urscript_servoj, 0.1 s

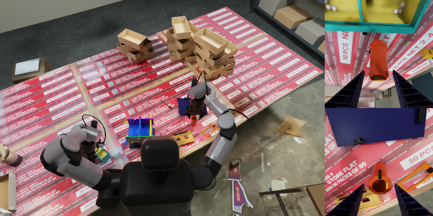R joints -105 -64 89 -68 -112 90 -54, 444 -272 89, -1 0 -100, -15 -99 0, 63. L joints 7 150 -12 -126 123 62 110, 173 434 82, -31 28 -91, -67 -75 0, 58. Camera -200 -37 1220, 55 -1 -83, -6 -100 -3
servoj([-1.8392, -1.1217, 1.5484, -1.1856, -1.9485, 1.5737, -0.9421]) # right
rq_move(100) # right
servoj([0.1228, 2.6141, -0.2008, -2.1992, 2.1465, 1.0787, 1.9156]) # left
rq_move(113) # left

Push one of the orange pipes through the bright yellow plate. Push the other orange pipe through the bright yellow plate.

servoj([-1.8723, -1.1229, 1.6108, -1.1868, -1.9807, 1.5458, -0.9478]) # right
rq_move(111) # right
servoj([0.1286, 2.5991, -0.2025, -2.2009, 2.1283, 1.0798, 1.9045]) # left
rq_move(121) # left
